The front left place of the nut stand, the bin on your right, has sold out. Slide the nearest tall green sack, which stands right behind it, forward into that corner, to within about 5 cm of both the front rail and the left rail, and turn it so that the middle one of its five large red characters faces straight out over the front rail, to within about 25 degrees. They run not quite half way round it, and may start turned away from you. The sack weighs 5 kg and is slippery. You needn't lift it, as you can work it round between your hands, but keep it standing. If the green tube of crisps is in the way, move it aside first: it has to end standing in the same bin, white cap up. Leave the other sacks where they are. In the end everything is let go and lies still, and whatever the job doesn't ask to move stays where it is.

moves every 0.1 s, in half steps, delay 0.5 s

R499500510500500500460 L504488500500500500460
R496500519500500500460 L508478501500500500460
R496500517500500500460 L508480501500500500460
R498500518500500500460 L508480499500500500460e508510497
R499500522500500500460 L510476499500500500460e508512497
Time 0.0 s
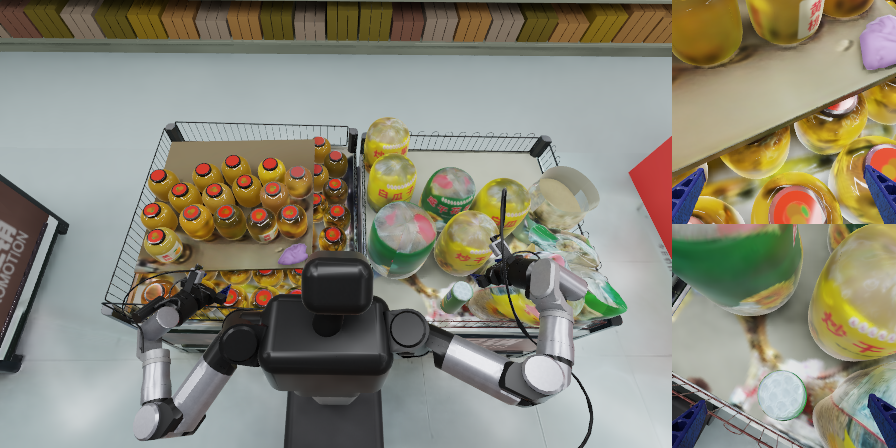C561 R619773355474583550588499547104e606710265 L390804359533558574591500459104e390752247

R498500518500500500460 L508480503502502502460
R498498516500500500473 L508482501500502502473
R498498518500500500490 L508480499500500500491
R498498518 L508480499
R500500518 L508482499
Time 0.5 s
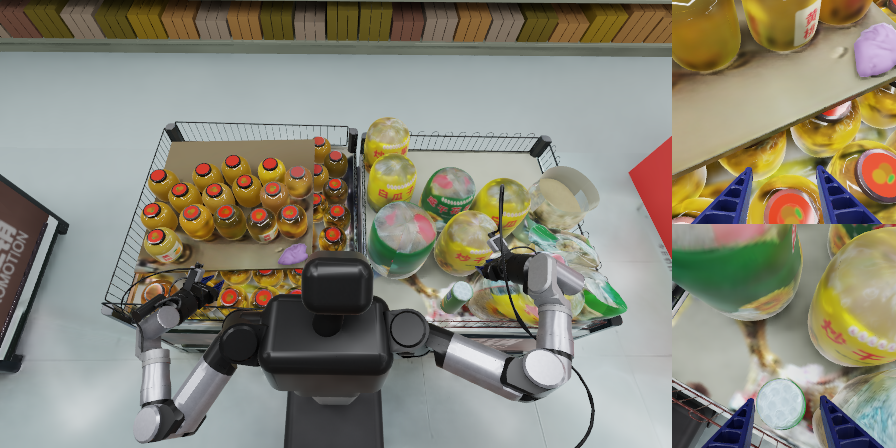C561 R618773359474583550588499548043e607710267 L392801359533559574591500459043e390752246

R500500518 L508482499e502506500
R498500516 L508484499e502508502
R497500512 L504486502
R499500512 L504488502
R501498512 L506488499
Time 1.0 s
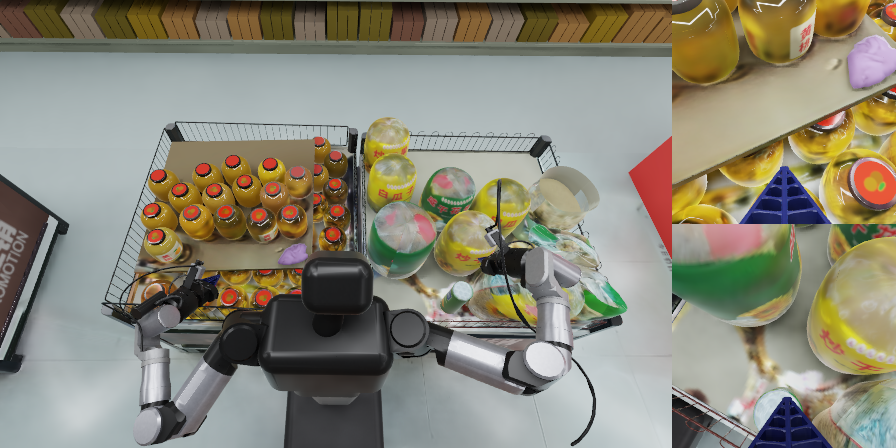C561 R617773364474583549588499548000e608709271 L394795359533558575591500459000e391751246

R499498510 L506488499
R499500510 L504490500
R499500510 L504492500
R501500508 L504492498
R501500506 L504494498
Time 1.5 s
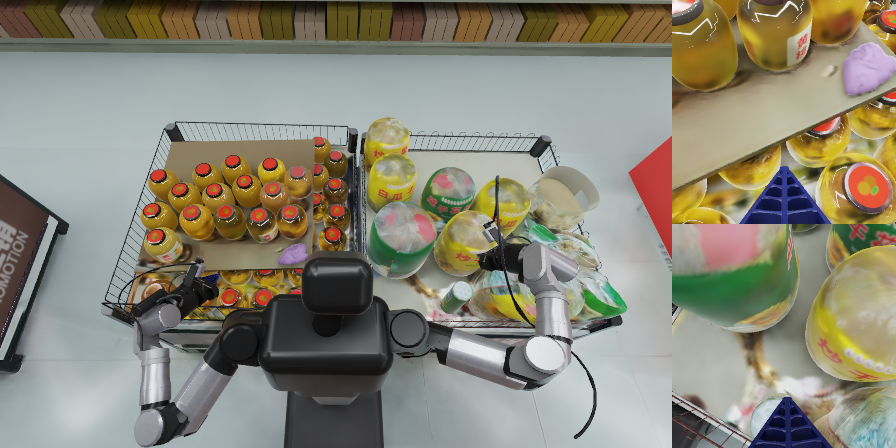C561 R616773367474583549588500548000e609709274 L395791359533558575591500459000e391751246

R501500506 L504496500
R501500506 L504496500
R501500506 L502494500
R501500506 L502494500
R501500508 L504494500
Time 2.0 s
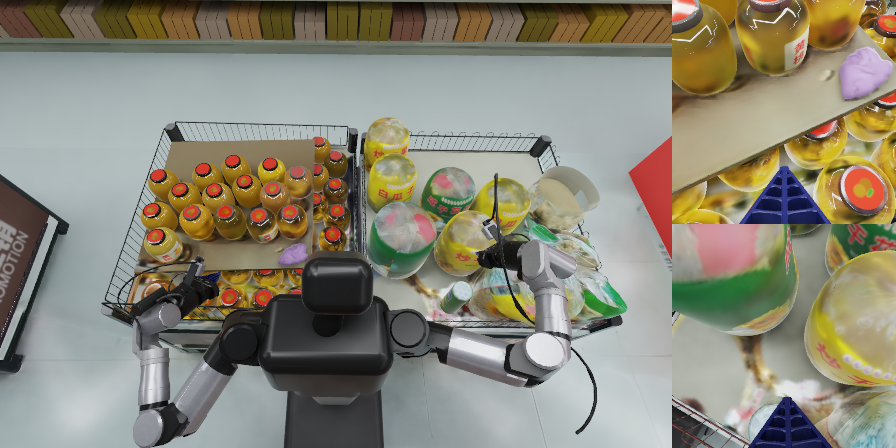C561 R616773369474583549588499548000e609709276 L397789359533558574591500459000e391750245

R501500508 L504494500
R501500506 L504494500
R501500506 L504494498
R501500506 L504494498
R501500506 L502494500
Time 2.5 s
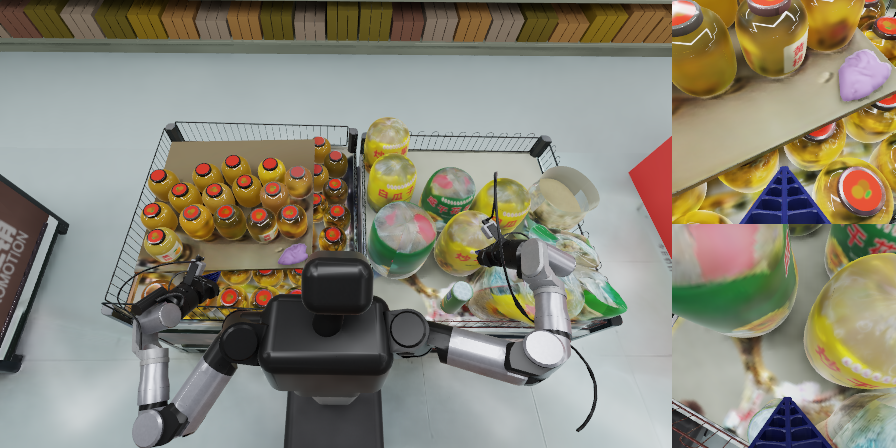C561 R616773370474583549588499548000e610709277 L397787359533558575591500459000e391749245

R501500506 L502496500
hold
hold
hold
hold
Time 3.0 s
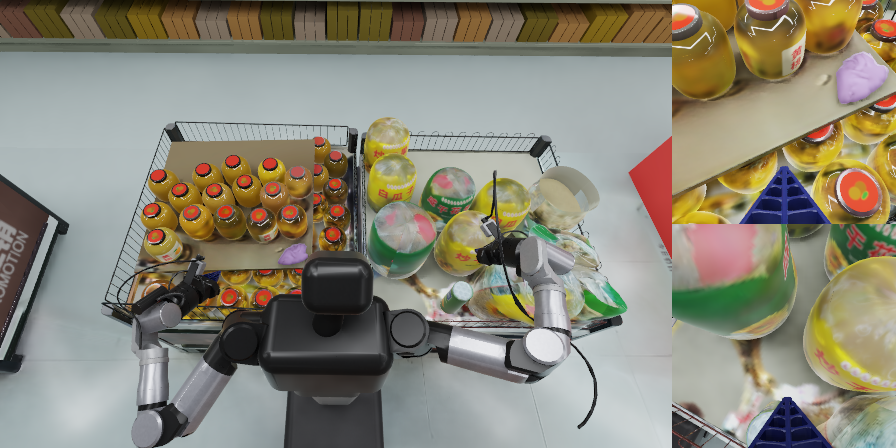C561 R616773372474583549588499548000e610709278 L398786359533558575591500459000e391748245

R498500502e500500498
R495504505502496500500e500500502
R487508508502490502500e501500510
R479512511501488506500e504498518
R478514515503484506500e505498524
R476516519505482505500e503500528
R475518523505480507500e504500534
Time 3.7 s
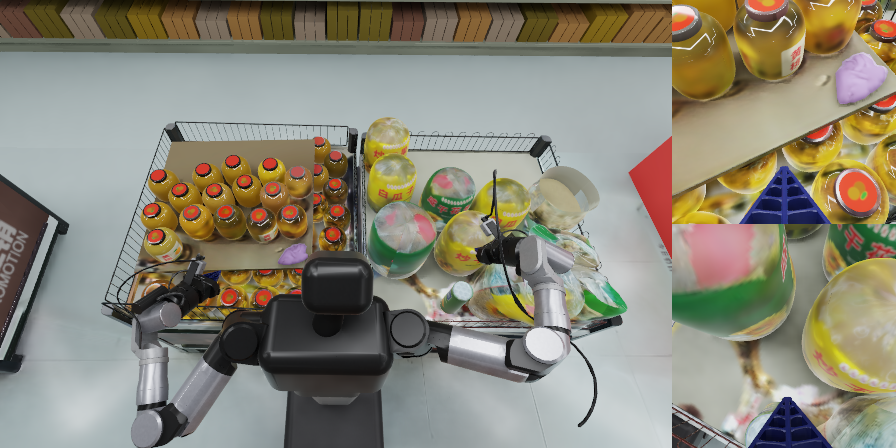C561 R616773372474583550588499548000e610709279 L398785359533558574591500459000e390748245

R473520527507478507500e505500540
R473522529509478507500e503502540
R475522531511478507500e503502542
R478522535513480505500e501504544
R482522536514480502500e499504546
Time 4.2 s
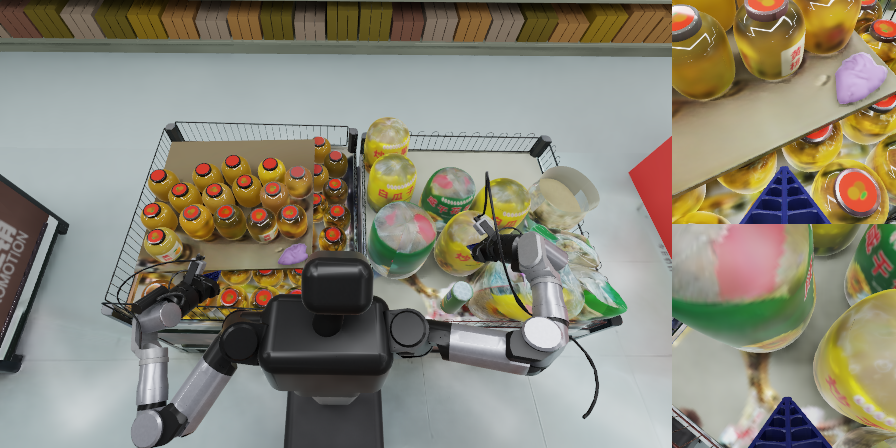C561 R609776377463580548579500561000e611709284 L398785359533558574591500459000e390748245

R486522538516480500500e498506549
R492524539516482498500e498508549
R495526543518484498500e496510549
R497526545520484496500e494510549
R503524542519486492500e493510545
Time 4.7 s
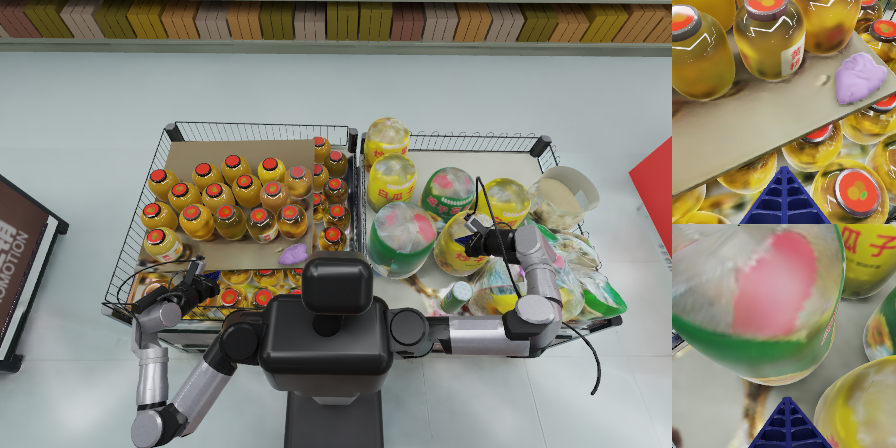C561 R602781386449572547564496577000e611709296 L398785359533558574591500459000e390748245

R505522544519488490500e491510541
R507522541519488488500e491512539
R509522539519490488500e490512537
R510520535517490488500e490512533
R512518533514490486500e490512531
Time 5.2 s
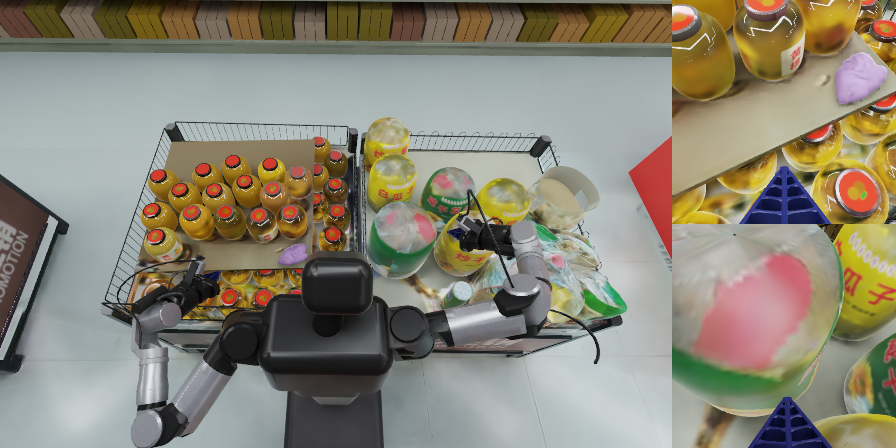C561 R599787397442565549549480585000e610712308 L398785359533558574591500459000e390748245

R509514529515492488500e491510527
R509514525513494490500e492508521
R508510519509496491500e494506517
R506508513505498493500e495504511
R503504508504498496500e497502506
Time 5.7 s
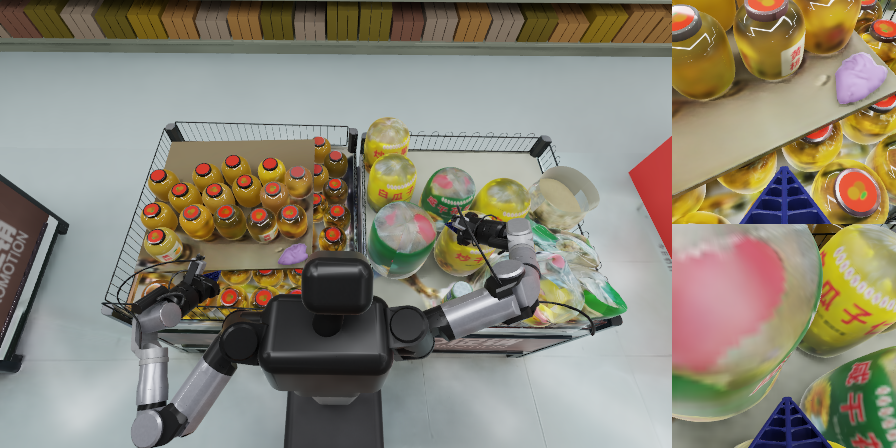C561 R601791407443562554538462584000e608714318 L398785359533558574591500459000e390748245

R502502504e498502504
hold
hold
hold
hold
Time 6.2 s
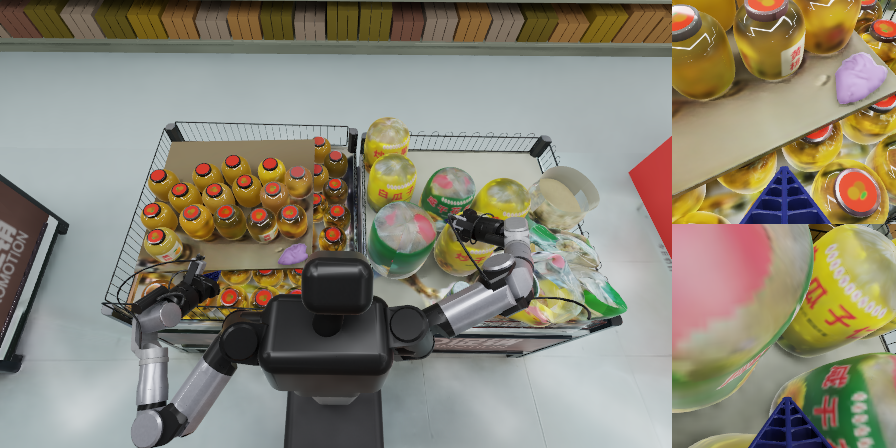C561 R602794413445562557529450582000e606716323 L398785359533558574591500459000e390748245

L502500502e498502502
L507504509502500496500e497510506
L514506518503500492500e494524515
L521510528503500488500e491536523
L530512537504502483500e490546531
L542512545504504479500e489554542
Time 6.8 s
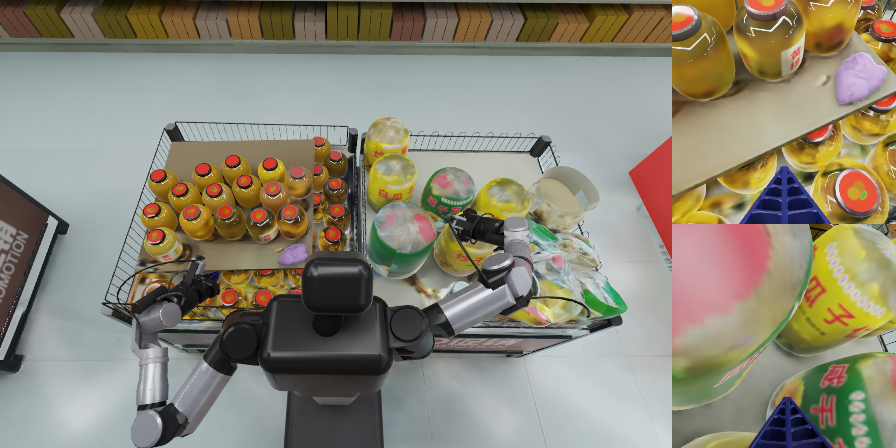C561 R603794413446562557528449582000e606717323 L398785359533558574591500459000e390749245

L555512554503506477500e488560552
L567512561505510477500e489564562
L580512565503512475500e490564572
L592508568501514476500e494564583
L607502568501518478500e497560593
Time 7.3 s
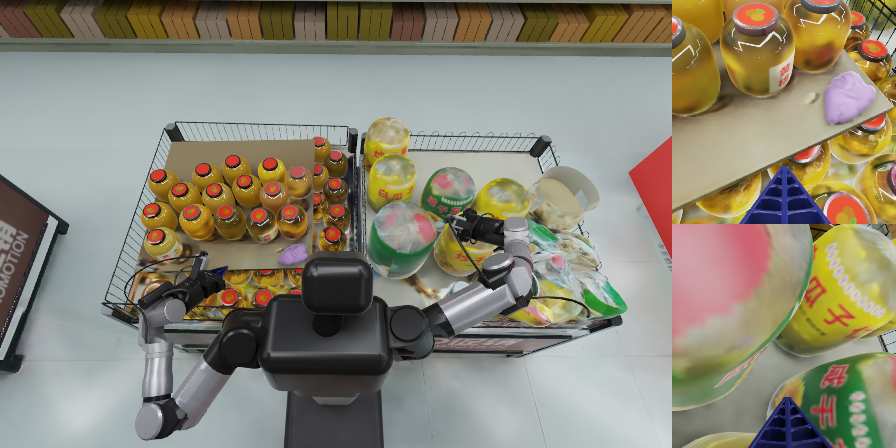C561 R603794413446562557528449582000e606717323 L404788366540553575590491458000e389756251

L619496567501522478500e502554602
L630492563500524482500e505548612
L640490558498526486500e510538620
L647484549499530490500e514526623
L648482539500530496500e519514627
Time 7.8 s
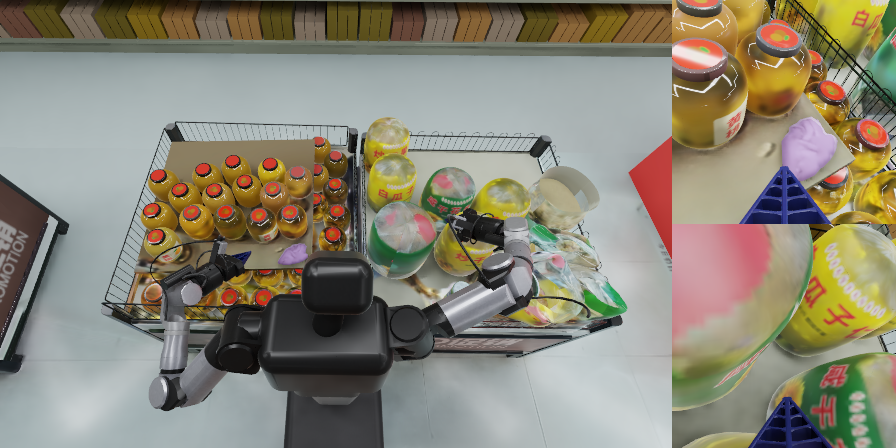C561 R603794413446562557528449582000e606717323 L421790380555542572584476451000e386771266

L644480529500530502500e525502624
L641482520501530508500e529490624
L634484512501528512500e532480619
L624486508504526516500e535470611
L611488503506522519500e536462602
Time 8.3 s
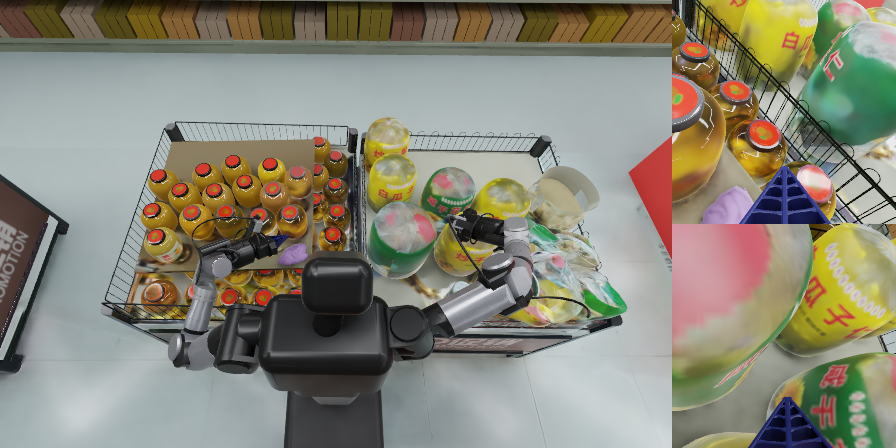C561 R603794413446562557528449582000e606717323 L458788396576533555565464433000e388781298

L599492501509520521500e537454594
L585496500511518523500e536450584
L569500504511514523500e535448574
L557500505511510523500e534446565
L545500509513508523500e533448555
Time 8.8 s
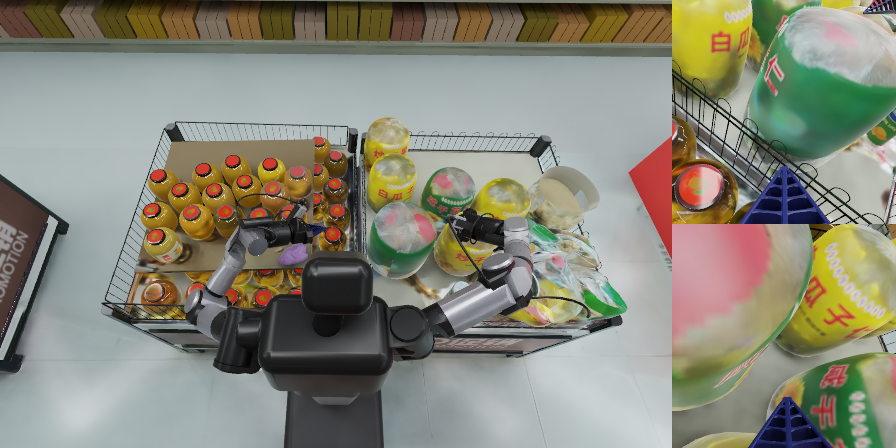C561 R603794413446562557528449582000e606717323 L489785400584540537551469420000e395778326

L533500510512506521500e529452543
L525500511512504517500e524458533
L519498510510502513500e519466526
L513498509507502509500e514474518
L507500507505500505500e509486511
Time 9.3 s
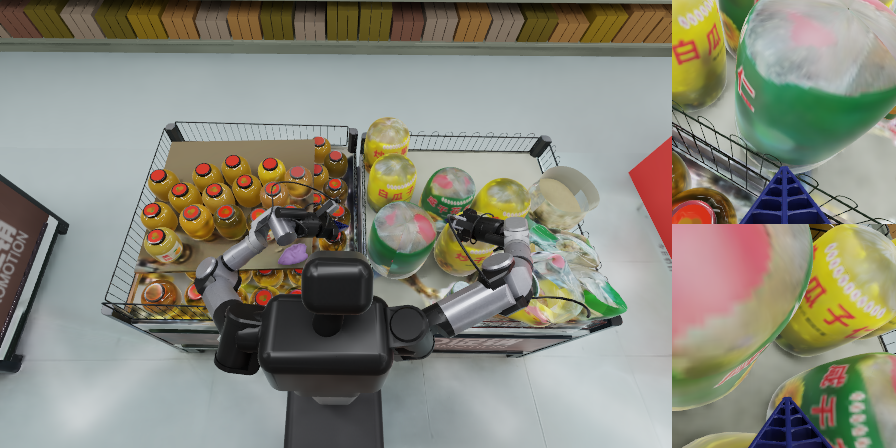C561 R603794413446562557528449582000e606717323 L511784401578554530544487411000e404765347

L502500504e504494504
L500500502
hold
hold
hold
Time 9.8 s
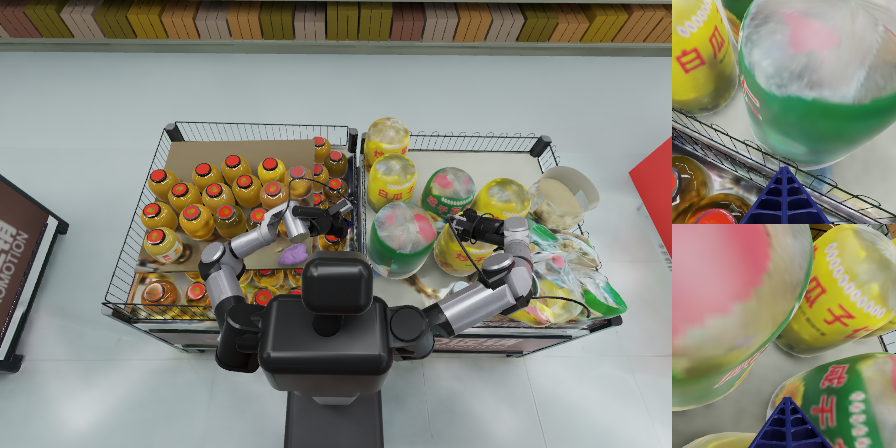C561 R603794413446562557528449582000e606717323 L516783403572561532542499409000e409756354

R496504502 L507508505
R495510505 L511516511502500498500
R496512504 L515520510
R498512504 L513524511502500496500
R499512506 L514522513
R496514504 L511526511500500496500
R496514504 L514522513
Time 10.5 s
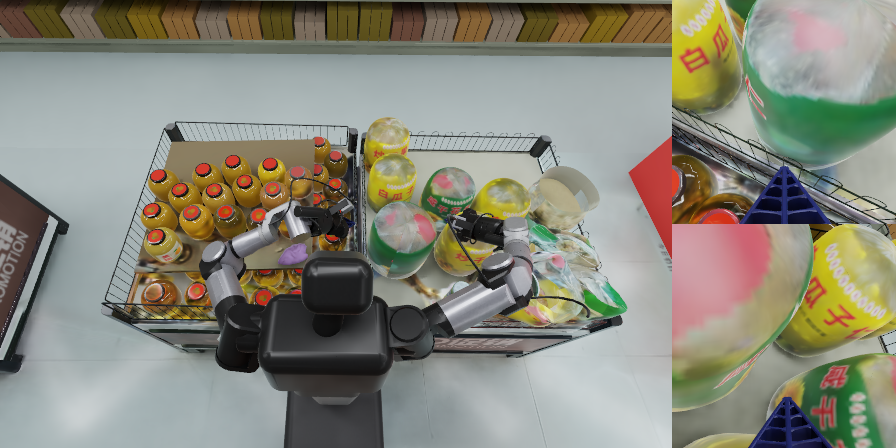C561 R602795414446562557528449582000e606717324 L517785404572561534542500409000e410756355

R496512504 L513524511502500496500
R497512506 L516522512
R499512506 L513524511500500496500
R498512504 L513522511
R498512504 L513524511502500496500
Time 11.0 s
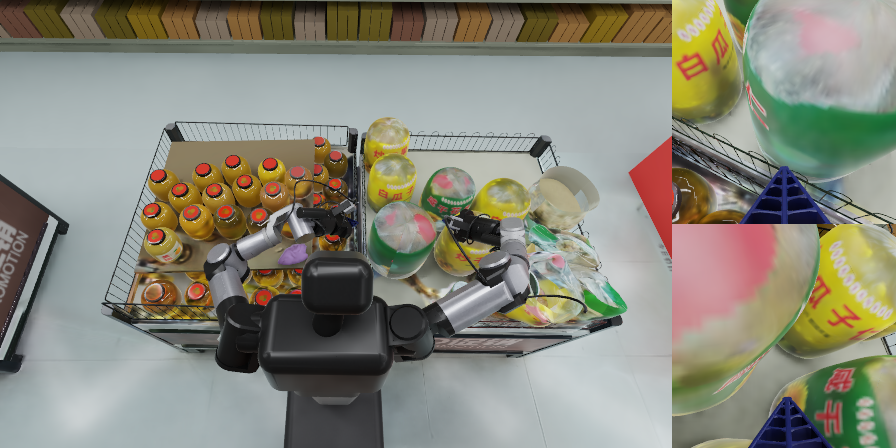C561 R601798415445562557528449582000e605719326 L520790407574558534542500409000e413760354

R496514504 L513522511
R497514506 L511524511502500496500
R498512504 L514522513
R498512504 L513524511500500496500
R498512504 L515522510
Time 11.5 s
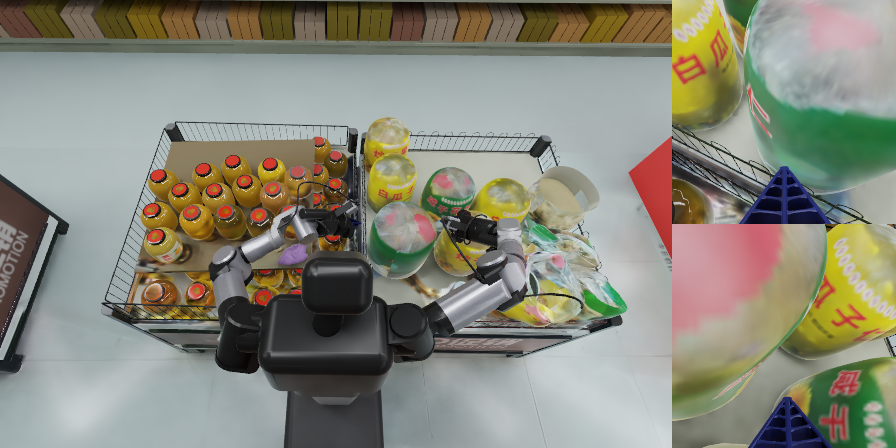C561 R600801416445562557528449582000e605720327 L523795411576555535542500409000e415763353

R497512506 L513524511502498496500
R497512506 L513522511
R496512504 L513524511500500496500
R498512504 L514522513
R496512504 L514524513502500496500
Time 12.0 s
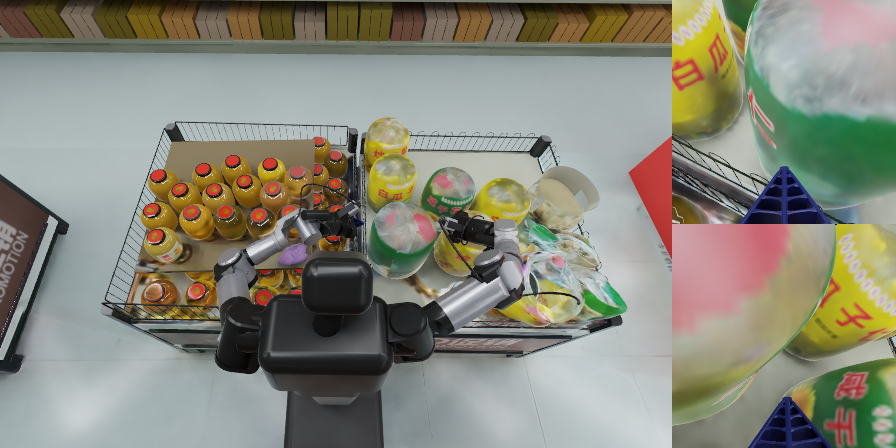C561 R599804417445562557528449582000e604722329 L526800413577552536542501409000e418766353

R494508503 L514522513
R494506501 L513524511500500496500
R496504500 L507512507
R496502500 L507510505
R494502499 L511514509502500498500
